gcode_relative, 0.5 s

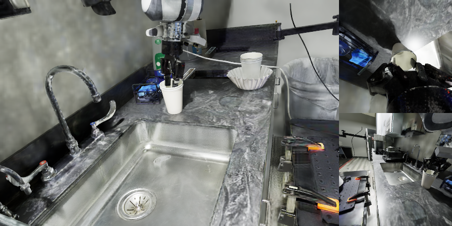R 601 -197 108, 12 19 -97, -77 64 3, 56. Camera 267 525 418, 40 -79 -47, -92 -37 -16

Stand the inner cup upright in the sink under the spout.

G91 G1 X0.3 Y-0.3 Z-12.3 A0.2 B-0.1 C0.0 S56.0
